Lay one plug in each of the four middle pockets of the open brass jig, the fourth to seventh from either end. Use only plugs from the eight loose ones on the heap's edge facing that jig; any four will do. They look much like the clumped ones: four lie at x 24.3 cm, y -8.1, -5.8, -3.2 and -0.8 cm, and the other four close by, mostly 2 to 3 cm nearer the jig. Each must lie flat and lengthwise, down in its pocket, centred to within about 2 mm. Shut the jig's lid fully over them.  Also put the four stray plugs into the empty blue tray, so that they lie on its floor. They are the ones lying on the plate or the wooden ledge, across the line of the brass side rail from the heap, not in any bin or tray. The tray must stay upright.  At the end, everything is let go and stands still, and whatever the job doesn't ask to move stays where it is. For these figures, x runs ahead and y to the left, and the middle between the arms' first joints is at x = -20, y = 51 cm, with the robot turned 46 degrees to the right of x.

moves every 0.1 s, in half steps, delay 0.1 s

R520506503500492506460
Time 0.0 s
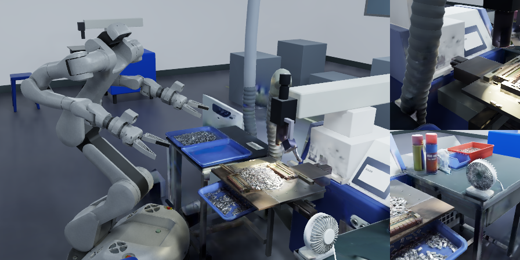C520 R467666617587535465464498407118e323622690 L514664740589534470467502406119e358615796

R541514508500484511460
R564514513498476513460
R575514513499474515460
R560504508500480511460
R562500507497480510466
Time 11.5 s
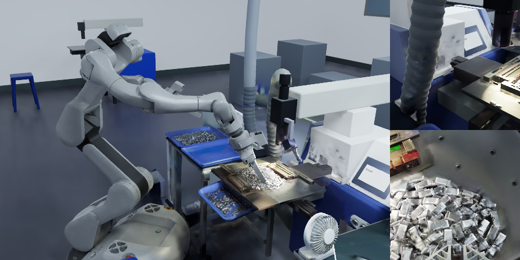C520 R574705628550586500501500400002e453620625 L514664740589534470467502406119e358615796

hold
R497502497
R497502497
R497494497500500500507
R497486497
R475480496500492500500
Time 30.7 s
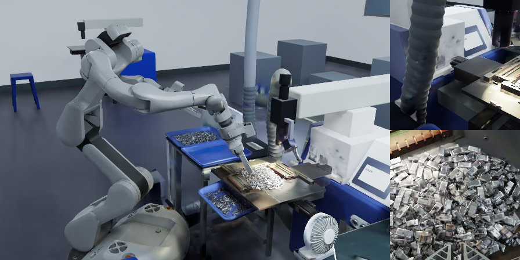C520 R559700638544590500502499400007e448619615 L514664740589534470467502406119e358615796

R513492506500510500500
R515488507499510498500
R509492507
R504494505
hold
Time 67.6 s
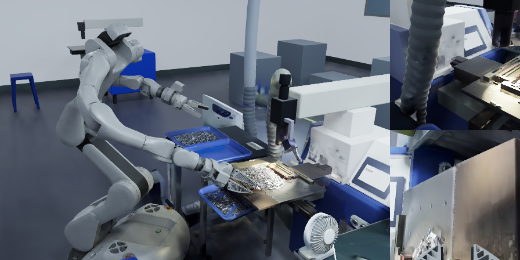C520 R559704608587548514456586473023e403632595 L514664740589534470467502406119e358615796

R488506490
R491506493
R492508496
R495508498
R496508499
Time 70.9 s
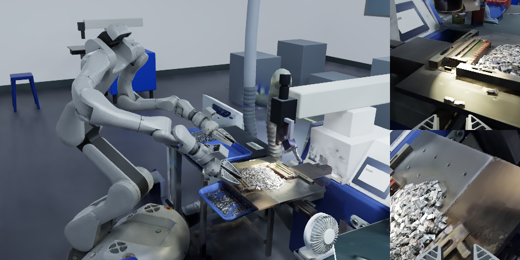C520 R545695610573565519482546413023e400618587 L550697706573538444439502421023e410657796

R490494508485488501500e501504502 L535516474500508500500
R481506513482486502500 L535524468500510500500
R481506518482484504500 L537522467499508498500
R490498508488490502500 L526510478499506498500
R492494507485488501500 L521510482
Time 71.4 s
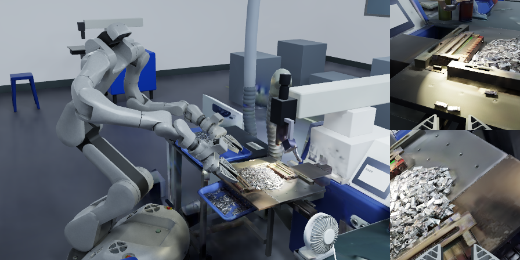C520 R542694613571568519491535407023e400617587 L557702700570538439434502425023e422659794

R488496509482486502500 L520510484500504500500
R488494509484488502500 L518510485500504500500
R492494507487490500500 L517506487
R494496502490492502500 L511504490500504500500
R494496502490492502500 L507500495
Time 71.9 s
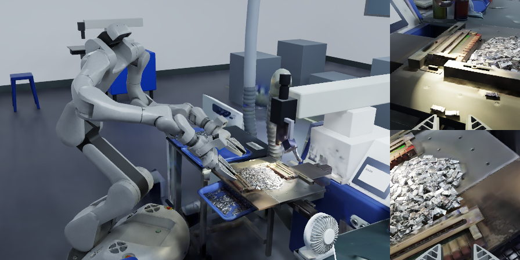C520 R540694615568571517499524403023e401616586 L560705696568539437432501427023e427660793

R493496505488492502500 L504498499
R492496507488490502500
R492496507487490500500
R493496509487490500500
R493496505492494501500
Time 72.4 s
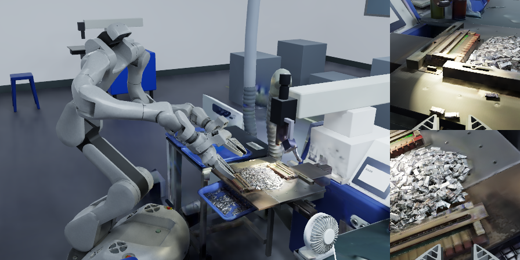C520 R538693617566574516506515401024e402615586 L561704696567539437431501427023e428660793

R500496500
hold
hold
R501500496
R501500496
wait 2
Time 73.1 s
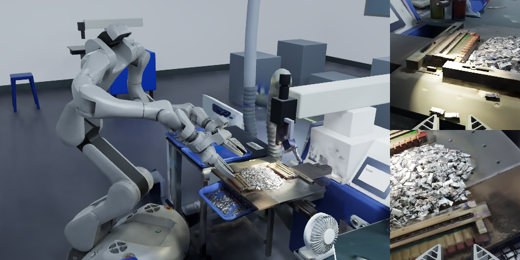C520 R538693617566574515507514401024e402614586 L561704696567538437431501428023e429660792

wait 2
L508502493
L516506486
L522506479
L525506480
L522504485
L514502493
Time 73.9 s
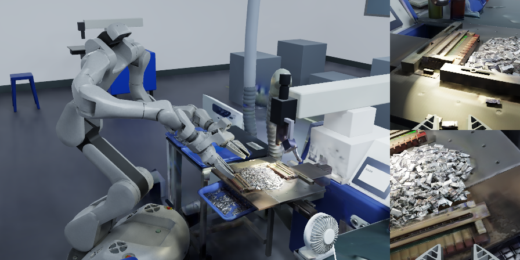C520 R538693617566574515507514401024e402614586 L565706692567538436431501428023e433660790

L511504494
L511506494
L511506494
L509506495
L508504497
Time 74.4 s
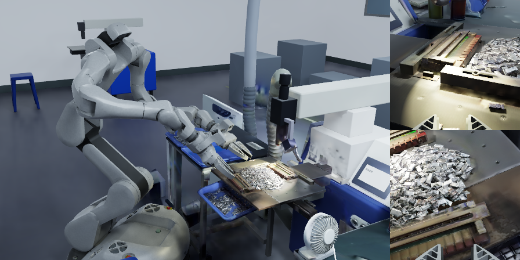C520 R538693617566574515507514401024e402614586 L567707690567538436431501428023e435661788

L508506497
L507508495
L505506496
L504502499
hold
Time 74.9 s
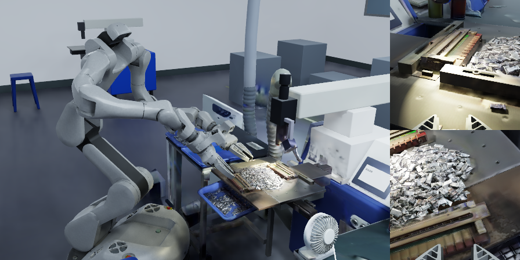C520 R538693617566574515507514401024e402614586 L568708689567538436431501428023e436661787

hold
hold
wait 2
L503502501
L503504501
hold
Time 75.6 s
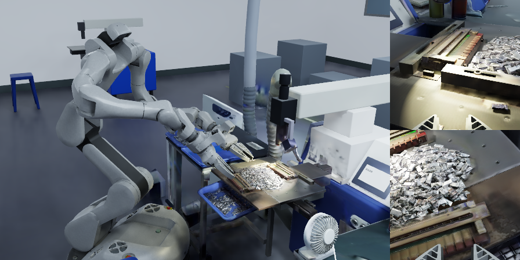C520 R538693617566574515507514401024e402614586 L568708689567538437431501428023e436661787

hold
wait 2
L500502500500500500495
L500502500500500500495
L500502500500500500494
L500502500500500500494
